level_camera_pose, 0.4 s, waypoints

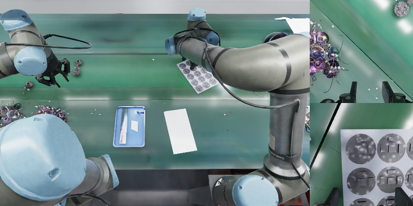R 201 862 686, 5 99 -9, 46 -10 -88, 80. L -391 682 443, 0 100 0, 70 0 72, 38. Camera 872, 1 89 45, 100 -1 0
R550716422505599491546490412080 L402670361500600500570500572038

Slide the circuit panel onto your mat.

R550716421505599491546489412080
